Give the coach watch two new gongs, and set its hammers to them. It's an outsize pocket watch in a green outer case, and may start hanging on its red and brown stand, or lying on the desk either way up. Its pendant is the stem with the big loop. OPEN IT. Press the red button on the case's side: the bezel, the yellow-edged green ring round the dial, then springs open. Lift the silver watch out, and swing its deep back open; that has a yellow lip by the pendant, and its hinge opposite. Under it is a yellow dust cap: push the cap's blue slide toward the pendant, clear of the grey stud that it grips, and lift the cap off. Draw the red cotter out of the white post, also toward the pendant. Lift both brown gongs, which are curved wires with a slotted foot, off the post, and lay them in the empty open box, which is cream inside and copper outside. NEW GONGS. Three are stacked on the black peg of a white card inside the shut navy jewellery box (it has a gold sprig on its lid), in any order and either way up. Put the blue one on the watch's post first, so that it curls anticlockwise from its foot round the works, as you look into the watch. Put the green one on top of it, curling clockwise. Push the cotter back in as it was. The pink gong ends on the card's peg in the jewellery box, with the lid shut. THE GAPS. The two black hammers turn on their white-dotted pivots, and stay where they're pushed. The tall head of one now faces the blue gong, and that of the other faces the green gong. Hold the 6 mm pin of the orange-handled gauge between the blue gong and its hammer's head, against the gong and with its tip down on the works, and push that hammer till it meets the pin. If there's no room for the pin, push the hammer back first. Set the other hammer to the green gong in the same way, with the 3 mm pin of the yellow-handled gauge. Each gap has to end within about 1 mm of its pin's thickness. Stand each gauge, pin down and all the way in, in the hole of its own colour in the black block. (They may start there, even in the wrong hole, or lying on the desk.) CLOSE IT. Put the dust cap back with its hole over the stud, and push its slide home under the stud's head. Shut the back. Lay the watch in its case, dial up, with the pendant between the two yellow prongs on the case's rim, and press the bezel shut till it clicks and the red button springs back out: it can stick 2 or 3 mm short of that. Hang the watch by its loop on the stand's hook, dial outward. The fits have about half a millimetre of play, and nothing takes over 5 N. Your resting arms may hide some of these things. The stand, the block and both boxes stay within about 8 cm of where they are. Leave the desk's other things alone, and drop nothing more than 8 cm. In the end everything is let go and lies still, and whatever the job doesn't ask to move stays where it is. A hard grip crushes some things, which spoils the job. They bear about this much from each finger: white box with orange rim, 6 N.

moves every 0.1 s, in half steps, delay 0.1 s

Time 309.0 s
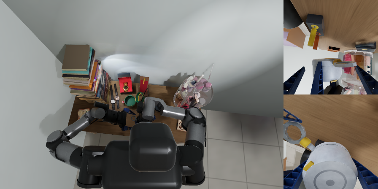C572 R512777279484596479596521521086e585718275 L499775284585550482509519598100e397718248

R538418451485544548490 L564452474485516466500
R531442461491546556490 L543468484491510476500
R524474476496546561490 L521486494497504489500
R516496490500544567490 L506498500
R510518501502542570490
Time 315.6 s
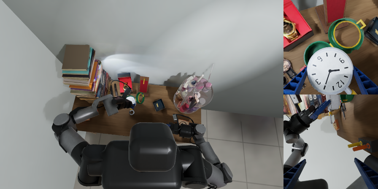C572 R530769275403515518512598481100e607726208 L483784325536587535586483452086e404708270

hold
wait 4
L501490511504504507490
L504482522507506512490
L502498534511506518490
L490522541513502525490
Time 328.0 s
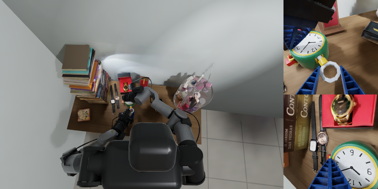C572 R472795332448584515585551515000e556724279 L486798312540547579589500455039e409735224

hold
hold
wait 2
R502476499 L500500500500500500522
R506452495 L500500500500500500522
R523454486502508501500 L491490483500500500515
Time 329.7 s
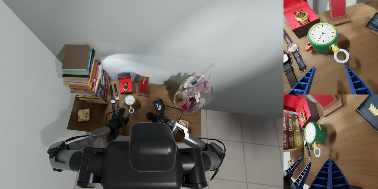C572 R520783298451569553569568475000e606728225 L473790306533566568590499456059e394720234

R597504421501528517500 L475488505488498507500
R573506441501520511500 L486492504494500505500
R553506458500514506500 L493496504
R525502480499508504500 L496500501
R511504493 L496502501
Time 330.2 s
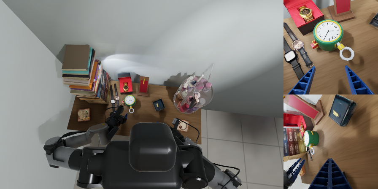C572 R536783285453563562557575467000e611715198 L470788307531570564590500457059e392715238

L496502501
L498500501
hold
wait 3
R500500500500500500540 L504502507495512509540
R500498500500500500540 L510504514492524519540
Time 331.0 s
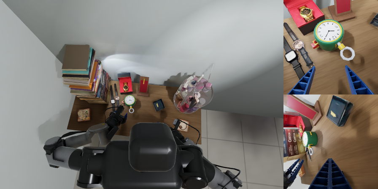C572 R536783285454563562557575466011e611714197 L471789306531573561589501454074e393713244

R500498500500500500540 L520496531491542531527
R500500500500500500540 L526494537486556540508
R500500500500500500540 L529482549489562543500
R500500500500500500540 L531476549489564543500
R500500500500500500525 L532474547491564543500
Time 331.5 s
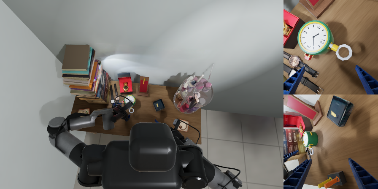C572 R536783285454563562557575466090e611714197 L476789313527590535551518416100e402703269

R500500500500500500510 L529474549493562544500
L528482544492562546500
L528488544492562546500
L526500539492560548500
L524508539493558550500
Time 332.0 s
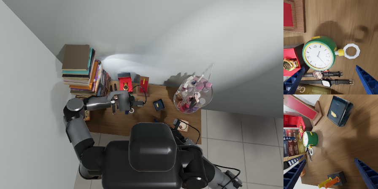C572 R536783285454563562557575466100e611714197 L482786324500598518486518403100e426695290

L521520534492550548500
L518526529493542544500
L511524518494528532500
L509518511497518522500
L502508507498508512500
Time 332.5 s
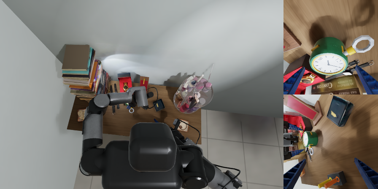C572 R536783285454563562557575466100e611714197 L485791330472595517450501413100e451697295

L504502501
hold
hold
hold
L494520505
L487540509501498502500
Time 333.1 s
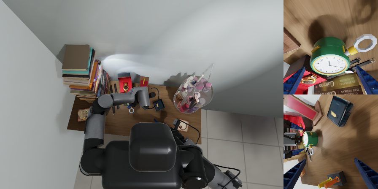C572 R536783285454563562557575466100e611714197 L485792331471594517449500414100e455699294

L482552505
L486552504
L486538504
L491528501
L496520501
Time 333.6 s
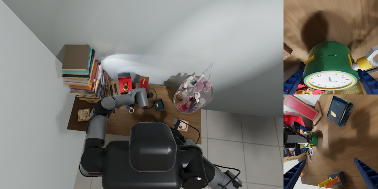C572 R536783285454563562557575466100e611714197 L481803333470594517450500413100e456704293

L496518499
L496512501
L498506499
hold
hold
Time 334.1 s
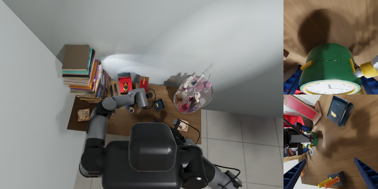C572 R536783285454563562557575466100e611714197 L481805333470594517450500413100e457705292

hold
L501502498498502499482
L500502500498500499482
L500502500500498500489
L498502499500500500489
L498502499500502500489
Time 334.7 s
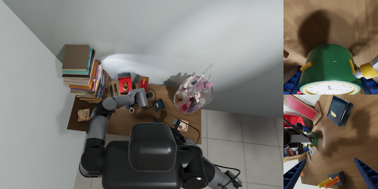C572 R536783285454563562557575466100e611714197 L481805333470594517450500413094e457705292

hold
hold
hold
L501480498501498498490
L501458498501496496490
L509452505505480483490
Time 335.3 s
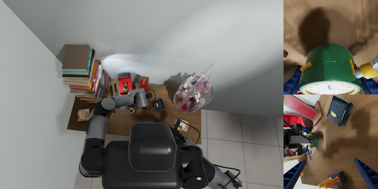C572 R536783285454563562557575466100e611714197 L481802332471594516451500413094e453704293

L518462510511464472490
L522470509512450462490
L525474506512442454490
L523474507510438453490
L525474506508438454490
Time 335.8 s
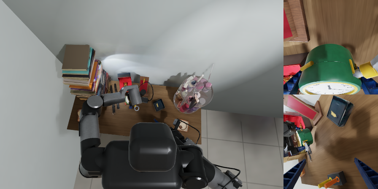C572 R536783285454563562557575466100e611714197 L487795333497598519501519402094e438700293

L527476508507438456490
L526476510505438456490
L526478510501438454490
L526478512501436456490
L525478514499436456490
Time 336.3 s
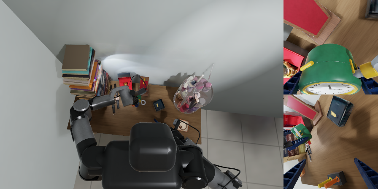C572 R536783285454563562557575466100e611714197 L493790335522593529564508423094e424704287

L528478513499438456490
L524480516499438456490
L528482517499438456490
L526484518499438454490
L528484517500440452490
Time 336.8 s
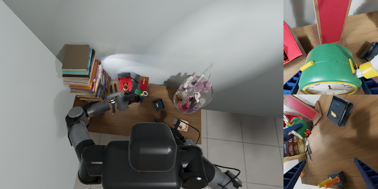C572 R536783285454563562557575466100e611714197 L500786339536581546593474473094e419715277

L528486517500440452490
L529484521503440451490
L526486518503448455490
L520490517504454459490e545576428
L516492515505466470490e541558441
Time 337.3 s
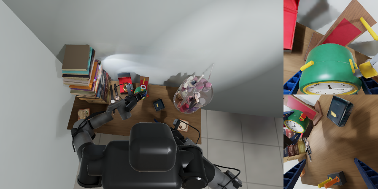C572 R536783285454563562557575466100e611714197 L505783344537564567577438517094e422732264

L512496510503476478490
L504494507503490490490
L503492505
L500492506
L502492507
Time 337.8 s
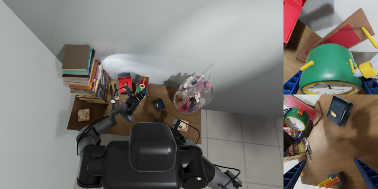C572 R536783285454563562557575466100e611714197 L506783345535561571569431524094e427739257

L500492506
L501490504
L503492503
L503496503
hold
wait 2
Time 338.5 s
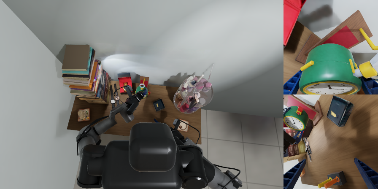C572 R536783285454563562557575466100e611714197 L507783346536560572569431524094e428738257

hold
L508504509
L516510517501500502490
L514512523
L509514526
L504516522
L503516518
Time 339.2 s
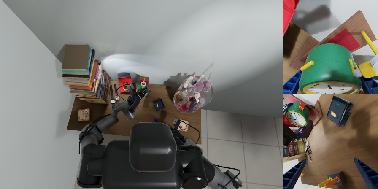C572 R536783285454563562557575466100e611714197 L509786352535560572569432523094e432738260

L502516507
L500516500
L501516496
L500518494
L500512494
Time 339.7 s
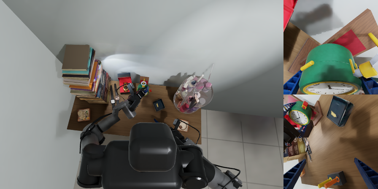C572 R536783285454563562557575466100e611714197 L509789353535559572569432523094e433739261

L500506494
L499504496
L501504496
L501504496
L501504496
L499504498
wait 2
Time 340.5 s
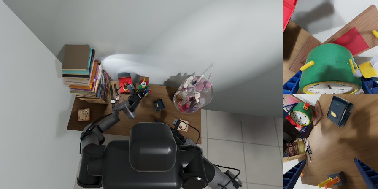C572 R536783285454563562557575466100e611714197 L509789352535560572569432523094e433739260

hold
L500500500500500500514
L500500500500500500508
L489484480500500500506
L479470460
L472462448
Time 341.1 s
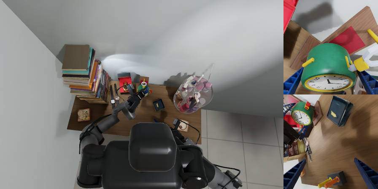C572 R536783285454563562557575466100e611714197 L508786348535559572569431522101e430739258

L469458443
L472466449
L479474460
L487490479
L494500494
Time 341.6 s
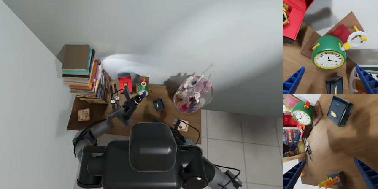C572 R536783285454563562557575466100e611714197 L503777338536559572569431522101e422738252

L494504498
L494504498
L496506499
L496506499
L496504499
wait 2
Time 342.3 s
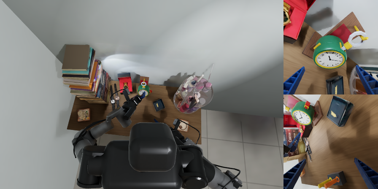C572 R536783285454563562557575466100e611714197 L503777338535560572569432523101e422738252

hold
hold
hold
hold
hold
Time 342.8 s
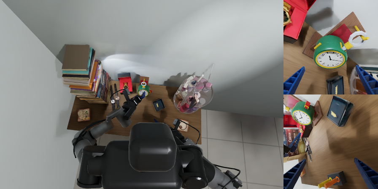C572 R536783285454563562557575466100e611714197 L502777338535560572569432523101e422738252

hold
hold
hold
hold
hold
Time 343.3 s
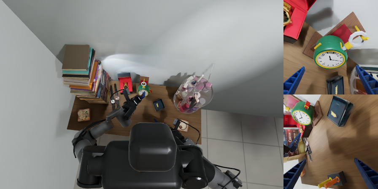C572 R536783285454563562557575466100e611714197 L502777338535560572569432523101e422738252

done
